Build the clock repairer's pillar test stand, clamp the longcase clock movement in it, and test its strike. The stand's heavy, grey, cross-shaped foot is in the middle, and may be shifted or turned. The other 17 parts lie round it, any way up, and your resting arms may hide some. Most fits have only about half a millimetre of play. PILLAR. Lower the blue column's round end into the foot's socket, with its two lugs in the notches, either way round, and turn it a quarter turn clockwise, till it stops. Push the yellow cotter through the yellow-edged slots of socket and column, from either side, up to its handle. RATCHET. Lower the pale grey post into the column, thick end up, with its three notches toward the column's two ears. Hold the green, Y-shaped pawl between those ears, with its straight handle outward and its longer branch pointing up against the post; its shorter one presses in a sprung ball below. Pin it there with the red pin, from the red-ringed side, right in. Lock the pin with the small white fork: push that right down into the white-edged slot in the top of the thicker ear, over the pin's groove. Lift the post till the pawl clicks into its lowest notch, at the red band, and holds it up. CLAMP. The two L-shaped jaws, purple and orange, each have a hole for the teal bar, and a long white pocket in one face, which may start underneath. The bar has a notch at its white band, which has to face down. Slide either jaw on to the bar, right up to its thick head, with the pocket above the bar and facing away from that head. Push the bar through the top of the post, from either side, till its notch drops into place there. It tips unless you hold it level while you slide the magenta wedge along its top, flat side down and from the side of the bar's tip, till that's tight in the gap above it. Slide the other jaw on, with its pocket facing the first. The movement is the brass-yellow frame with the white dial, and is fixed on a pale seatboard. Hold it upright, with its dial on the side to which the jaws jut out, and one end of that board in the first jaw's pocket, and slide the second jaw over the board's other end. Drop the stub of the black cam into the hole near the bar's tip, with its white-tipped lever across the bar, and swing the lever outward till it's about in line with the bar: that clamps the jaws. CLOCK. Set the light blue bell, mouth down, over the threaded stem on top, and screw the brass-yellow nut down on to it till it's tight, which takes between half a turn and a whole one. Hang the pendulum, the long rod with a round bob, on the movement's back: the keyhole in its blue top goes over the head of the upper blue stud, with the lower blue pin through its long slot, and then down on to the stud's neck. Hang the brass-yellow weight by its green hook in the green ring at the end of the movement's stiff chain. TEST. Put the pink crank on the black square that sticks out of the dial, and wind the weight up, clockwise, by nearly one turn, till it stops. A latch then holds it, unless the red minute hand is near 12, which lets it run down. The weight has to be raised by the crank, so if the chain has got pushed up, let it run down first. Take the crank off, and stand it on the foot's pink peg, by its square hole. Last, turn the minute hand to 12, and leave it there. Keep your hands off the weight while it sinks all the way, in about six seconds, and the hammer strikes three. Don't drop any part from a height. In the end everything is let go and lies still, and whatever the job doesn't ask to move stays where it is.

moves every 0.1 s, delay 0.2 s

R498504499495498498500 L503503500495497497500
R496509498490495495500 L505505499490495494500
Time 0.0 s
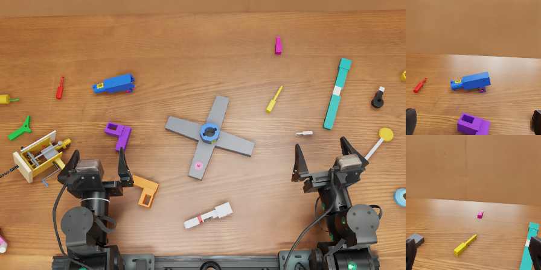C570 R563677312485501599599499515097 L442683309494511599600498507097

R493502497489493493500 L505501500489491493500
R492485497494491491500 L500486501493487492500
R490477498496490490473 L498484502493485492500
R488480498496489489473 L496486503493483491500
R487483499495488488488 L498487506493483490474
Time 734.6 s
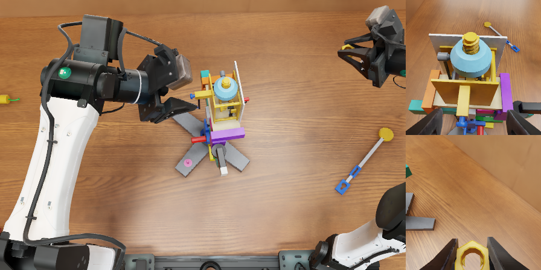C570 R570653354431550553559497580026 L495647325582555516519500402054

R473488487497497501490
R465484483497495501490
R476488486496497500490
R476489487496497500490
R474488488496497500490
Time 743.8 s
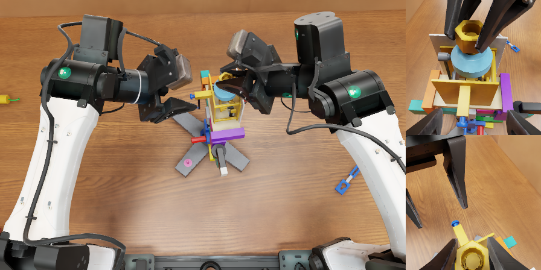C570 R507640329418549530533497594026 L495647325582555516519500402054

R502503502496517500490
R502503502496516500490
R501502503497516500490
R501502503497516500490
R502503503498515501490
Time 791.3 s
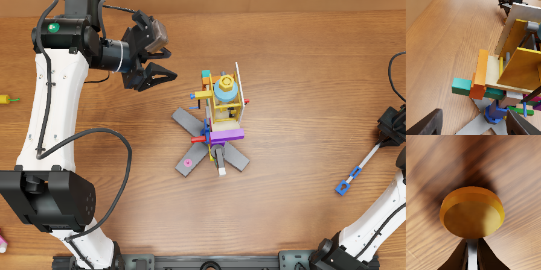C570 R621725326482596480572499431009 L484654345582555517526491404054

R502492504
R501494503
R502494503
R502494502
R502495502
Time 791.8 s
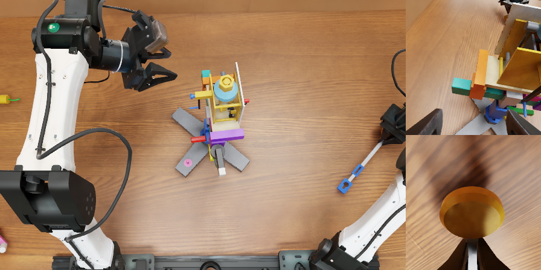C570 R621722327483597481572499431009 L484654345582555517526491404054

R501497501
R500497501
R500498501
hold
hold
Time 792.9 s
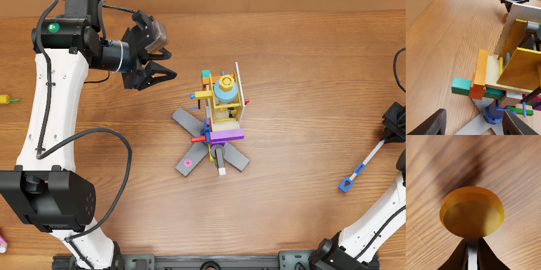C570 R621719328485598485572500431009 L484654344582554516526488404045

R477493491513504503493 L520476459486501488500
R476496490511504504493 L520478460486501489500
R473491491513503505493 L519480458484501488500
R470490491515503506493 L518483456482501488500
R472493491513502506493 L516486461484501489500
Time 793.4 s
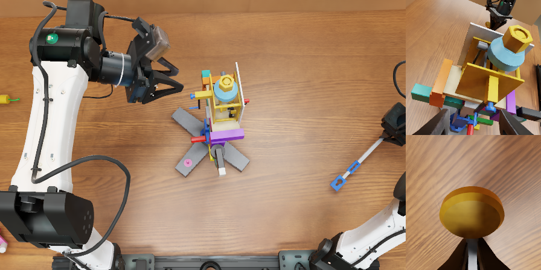C570 R616710327489599507571513430009 L489647332588547508524471408042

R469491491514501507493 L515489459483501489500
R465490491515501509493 L515492456481501489500
R468494491512500509493 L513493463485502490500
R466491493513500509493 L512495463485502490500
R463492492514499510493 L511499461483502489500
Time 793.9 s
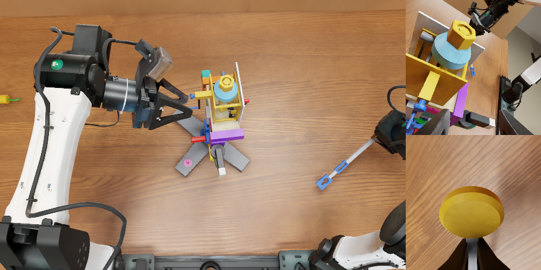C570 R606702323487595529569530434009 L494645317593537499520448417042

R466494491512499510493 L510500465484502491500
R464491492513497511493 L509501464484502491500
R460491492513496513493 L509506462483502490500
R462494492511496512493 L508507464484502491500
R461491493512495513493 L506508465482502492500
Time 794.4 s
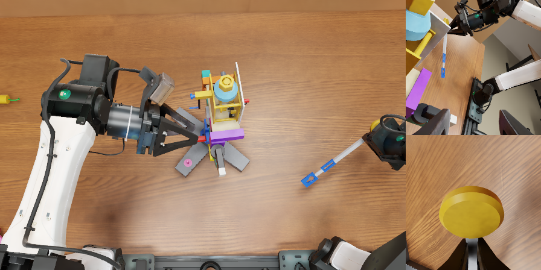C570 R596693320481586548567547443009 L497647303596526492513432428042

R458491492513494514493 L506512465481503492500
R461493492511494513493 L505513469483503493500
R460491492511493514493 L506507478488502494500
R458491492511492515493 L508501485492502495500
R462493492509492514493 L508499486491502497500
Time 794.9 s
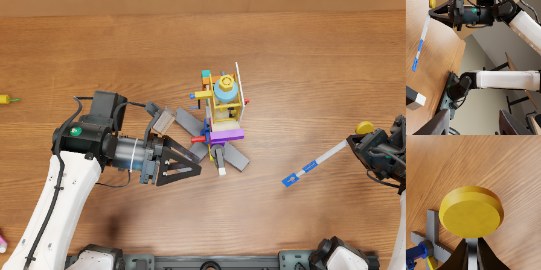C570 R583685316471572563565563458009 L499654291598516487505419441042

R460491491509491515493 L509500488488502499500
R459491490510490516493 L510502490489501500500
R462493491508491515493 L509502491489501501500
R461491490507490515493 L505503491487501502500
R459491490507488516493 L503504494489500503500
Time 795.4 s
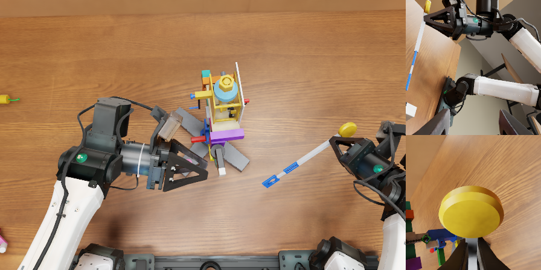C570 R569677313458556572561576477009 L502653289598511486500421439042

R465495490505489515493 L502505496494500502500
R464495489504488516493 L502505496496501502500
R462494488504487516493 L502504497
R466496489502489514493 L502503497
R466496488500488515493 L502502499
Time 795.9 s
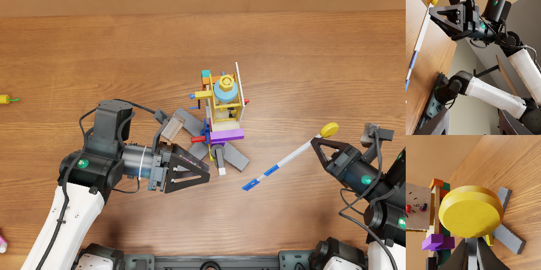C570 R556668309443537573554584500009 L502654288598511485501415448042

R465496489500486515493
R472502491498488513493
R471502490497487513493
R467499490499485512493
R474504492496488510493
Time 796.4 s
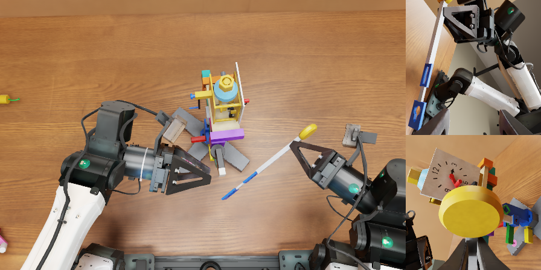C570 R543660305427518566542588522009 L503654287598512484502415448042

R475505492495487510493
R472502493498485509493
R468500491500481509493
R470506493497482508493
R479514497493486506493
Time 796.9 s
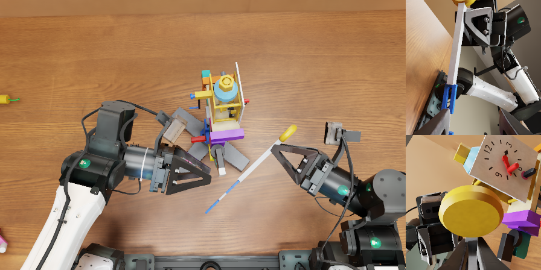C570 R531651300414500551525587542008 L503654287598512484502415447042

R482515498492487504493
R484513498494488503493
R484513497495488502493
R486514498494489501493
R488515499494490501493
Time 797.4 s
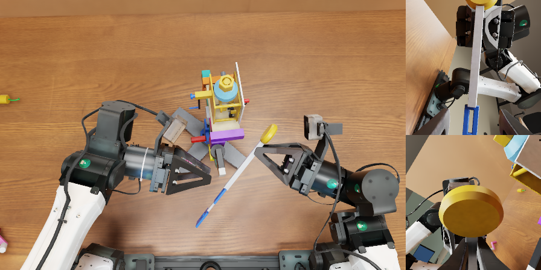C570 R523646297406491533510585552009 L503654287598512484502415447042

R490514499495491501493
R490515499495491500493
R490516500494491500493
R490514499495491500493
R493515500494494499493
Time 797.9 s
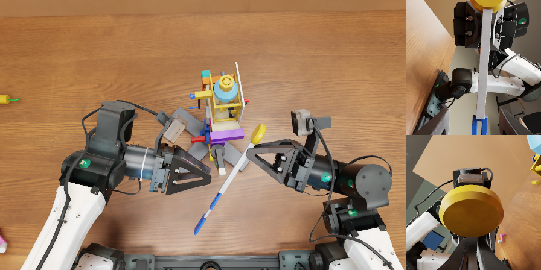C570 R519645296403487522502583555009 L503654287598512484502415447042

R495516501493496499493
R497514502495498499493
R497514503495498499493
R497514503495499499493
R497514503495499499493
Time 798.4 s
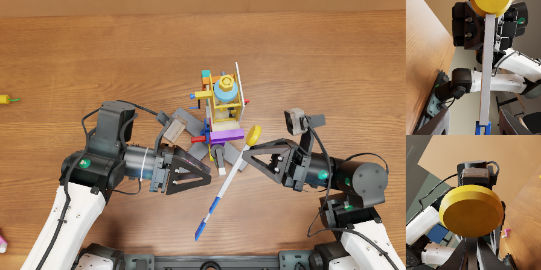C570 R518645295402487516498583555009 L503654287598512484502415447042

R498513502495499499493
R499509502497500500493
R500505501
R500502500
hold
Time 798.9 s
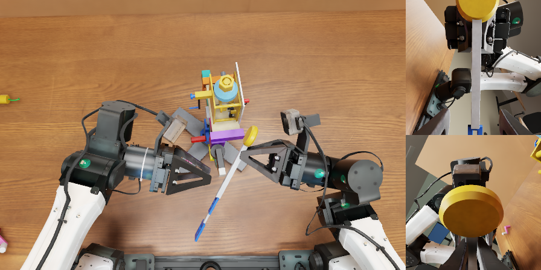C570 R517648296402488516498585552009 L503654287598512484502415447042

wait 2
L505500499
L510501498
L513504496496499501500
L512506495492498503500
L510507496490497503500
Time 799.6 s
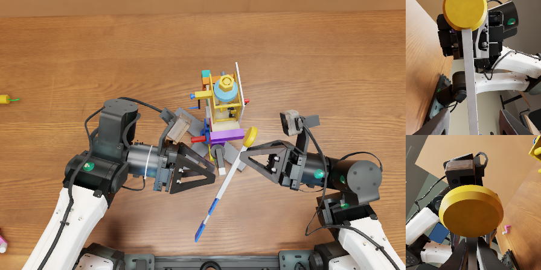C570 R517649296402488515498586552009 L506653288598511483499419441042

L508507498492496503500
L507506498493496503500
L507505499495497502500
L507505500497497502500
L506505500497497502500
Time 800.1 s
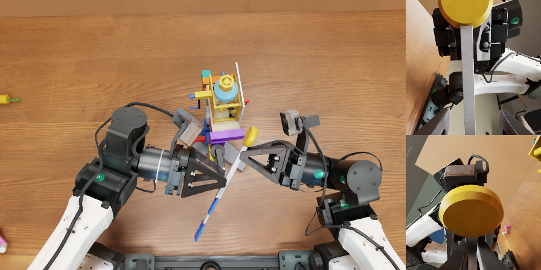C570 R517649296402488516498586552009 L510654286598511483500416445042

L503505501497497501500
L501505501498497501500
L500505501498497501500
L500504500
L499503500
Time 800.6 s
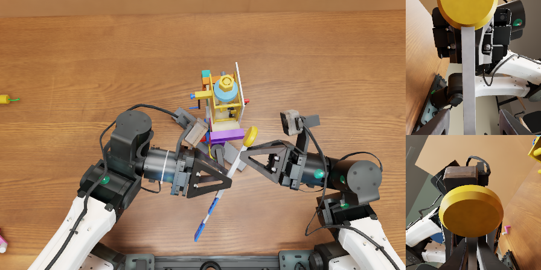C570 R517649296402488516498586552009 L512654286598511483500415447042

L499503500
hold
hold
hold
hold
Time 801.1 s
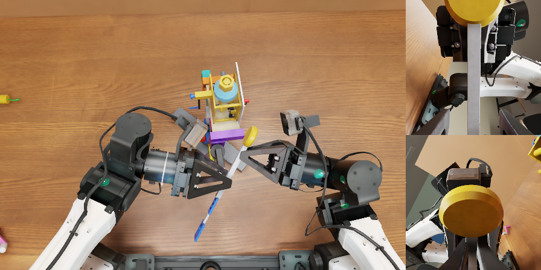C570 R517649296402488516498586552009 L512655286598512485502415447042

hold
hold
L500500500500500500460
L500500500500500500460
L500500500500501500485
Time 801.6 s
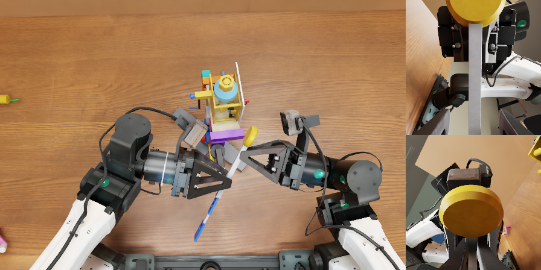C570 R517649296402488516498586552009 L512655286598512485502415447029

L500499500500501500493
L500499500500501500493
L500499500500500500493
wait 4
R501500500500500500514
R501499500501500500514
R501499500500500500511
hold
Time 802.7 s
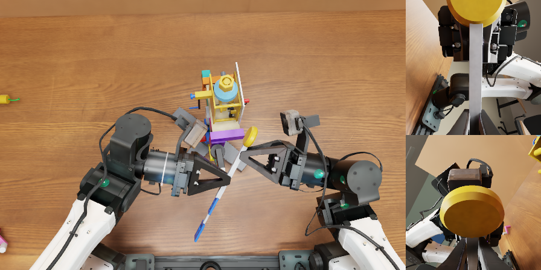C570 R517649296402488516498586552016 L512656286598512485503415448008

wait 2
R504501500
R507501500
R519504498
R528508497
R527509497494501499500 L496494494494498501493
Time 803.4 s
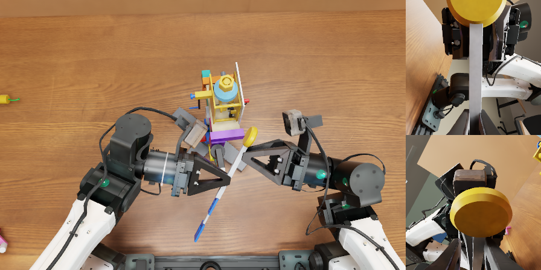C570 R519648295402487516497584555021 L512656286598512485502415448008

R521513498486500498500 L493488487487496501493
R518504500486504500500 L489485485480494501493
R517497504486508501500 L487488487474493502493
R514490505489510500500 L486498492469492504493
R511484504496511499500 L486503496467492504493
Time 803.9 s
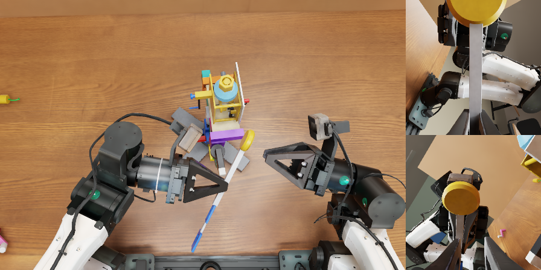C570 R529647295403486522500585553021 L510650281599510486502411454009

R509475506504511497500 L485505500467492504493
R508468507510512495500 L484508501467492504493
R508467509510513494500 L483510503468493503493
R507466509511514492500 L483509503470494501493
R507465511511514490500 L483511505470495501493
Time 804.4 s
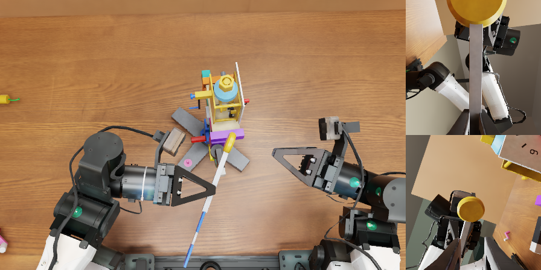C570 R532645296406494535506594534021 L504648280599510494509401489009

R507464511511514488500 L483513506469495501493
R506463511511514485500 L484513509472495500493
R506464512509514483500 L484509511475496499493
R506469514507513481500 L484509515476496499493
R507472514506512479500 L485508519481496498493
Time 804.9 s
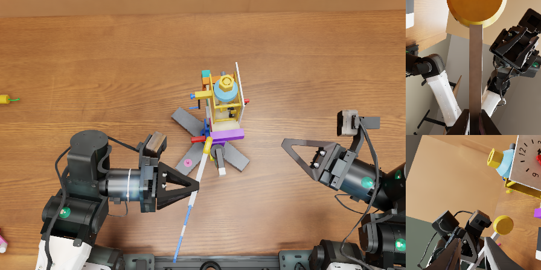C570 R534635298413505549521594528021 L497653282599512500512405530009

R506480512507509484500 L486508522486495498493
R506486510509506489500 L486510523486495498493
R504493506506503494500 L486511524485495499493
R502494503504501496500 L487512527485495499493
R500493502503500498500 L488514530485494499493
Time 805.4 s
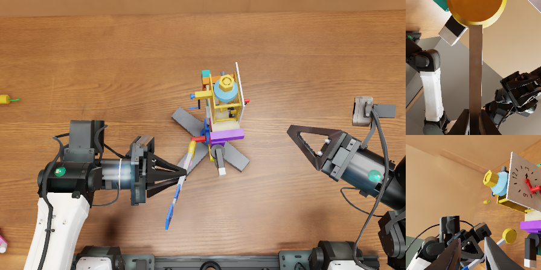C570 R535629301421519558540588525022 L492660289599515503510423564009

R500493501503500498500 L489517531483493500493
R499494500 L491519531478493500493
R499496499 L491520533474492500493
L494521534471492500493
L495521534470492500493
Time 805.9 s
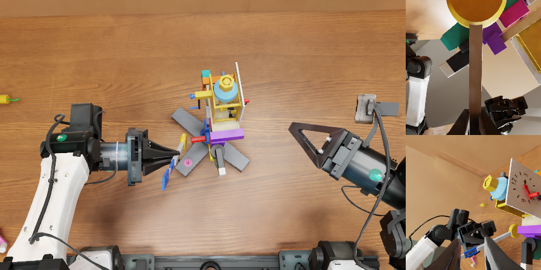C570 R536627301423520560543586528022 L487668301598517506505441581009

L498520532468492500493
L500520531468493500493
L502519531468493500493
L504519529470493500493
L504513518476495500493
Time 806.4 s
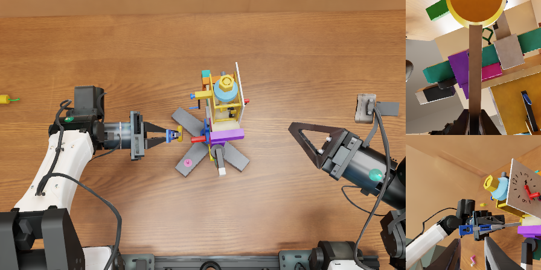C570 R536627301423520560544586528022 L486676316597521510498467594009

L505511514478496500493
L505510515482497499493
L506511515484497499493
L505510512486497499493
L504508509487498499493
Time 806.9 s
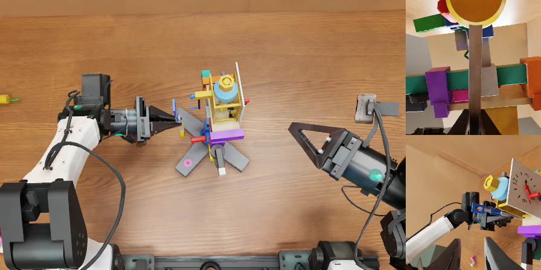C570 R536627301423520560544586528022 L487681324596524511492487599009

L506506506490498499493
L508504503492499499493
L510504499492499499493
L510506497492500499493
L509507495491500499493
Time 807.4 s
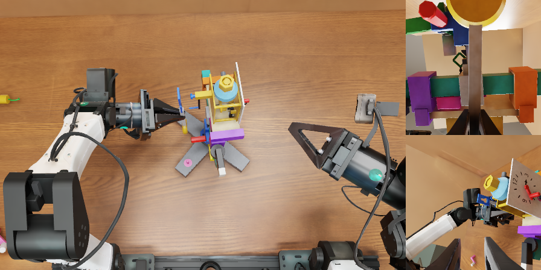C570 R536627301423520560544586528022 L489681328596525511490492599009

L505508493491499500493
L503508493492499500493
L502508493493499500493
L502506493495500499493
L501505493495500499493
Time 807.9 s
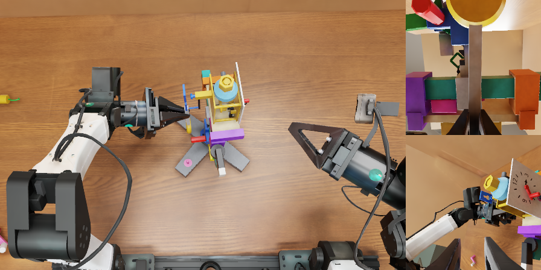C570 R536627301423520560544586528022 L492682329596526511490495599009

L501505493495500499493
L501503495496500499493
L501501496
L501499498
L501498499
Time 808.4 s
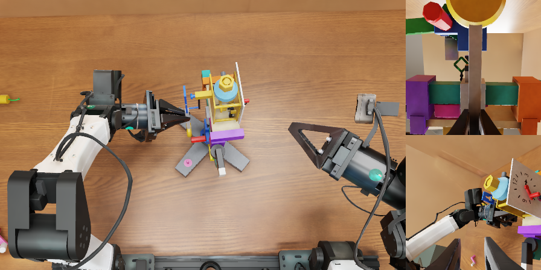C570 R536627301423520560544586528022 L492683328596526510489499599009

L500498499
L500498499
L500498499
hold
hold
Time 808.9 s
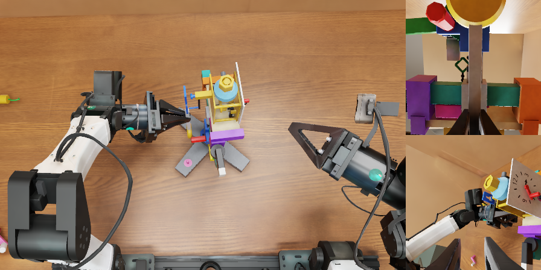C570 R536627301423520560544586528022 L492683328596526510489500599009

hold
hold
L502500500505500501493
L503500501509500502493
L505500501509501502493
L505502501507501502493
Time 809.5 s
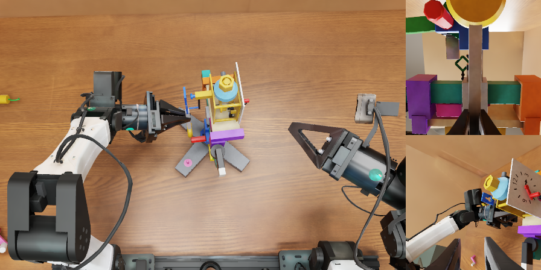C570 R536627301423520560544586528022 L492683327596525511490496599009

L505504502506500502493
L505504502506500503493
L504504502503500503493
L503504502502500503493
L503504502502500503493
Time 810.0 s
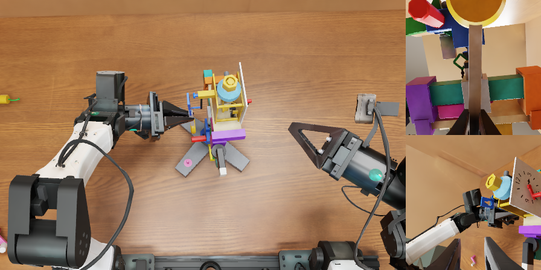C570 R536627301423520560544586528022 L494682327597523511492487599009

L503504502502500503493
L503504502502500503493
L503504502502500503493
L503504502
L503503501
L502503501
L502502501
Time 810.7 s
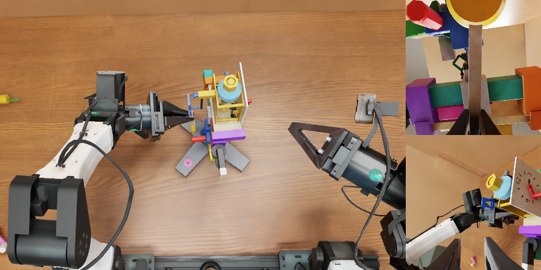C570 R536627301423520560544586528022 L494682328596524512492485599009

L503502501
L503501501
L502501501
L502501501
L502501501
L502501501
L502501501
L502501501
L502500500498500501493
L502500500496500501493
L503499502497500501493
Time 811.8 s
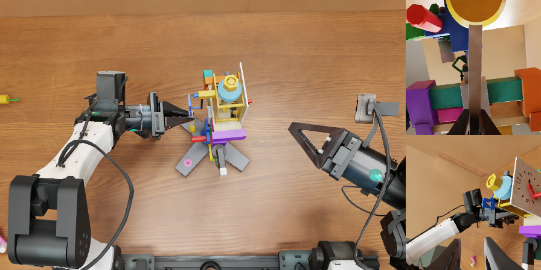C570 R536627301423520560544586528022 L494683328596525512492485598009

L503498503498499502493
L504498503
L505498503497500502493
L505498503497500502493
L506497504
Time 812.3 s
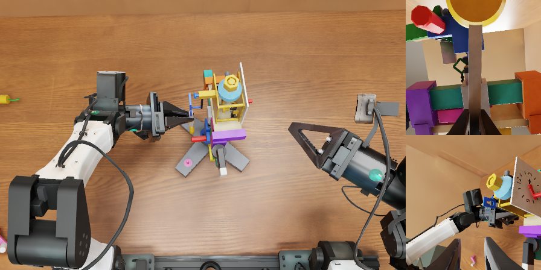C570 R536627301423520560544586528022 L494683328596527512491487599009

L506498504
L506498503
L507498503
L507498502
L508498501499502499493
